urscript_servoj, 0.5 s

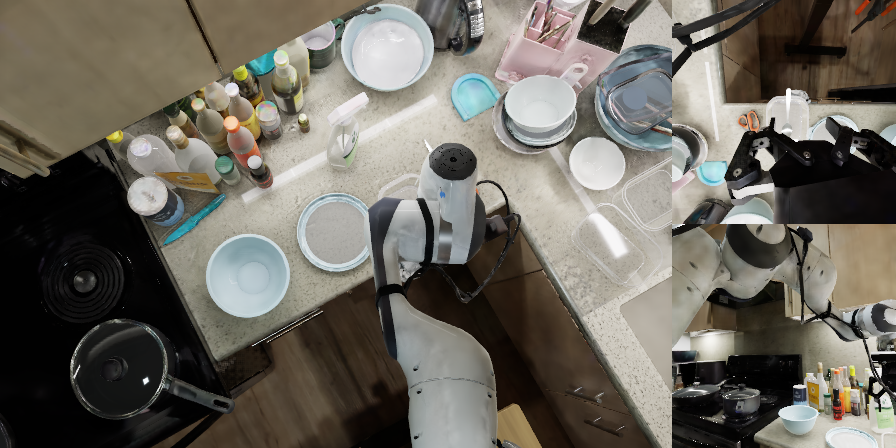R joints -16 29 -15 -90 3 109 -32, 559 -324 178, -18 0 -98, -4 100 0, 88. Camera 487 -62 1303, 16 -8 -98, -46 -89 0
servoj([-0.2830, 0.5006, -0.2622, -1.5623, 0.0513, 1.8993, -0.5665])
rq_move(1)

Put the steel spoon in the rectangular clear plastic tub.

servoj([-0.2842, 0.5085, -0.2618, -1.5532, 0.0527, 1.8986, -0.5657])
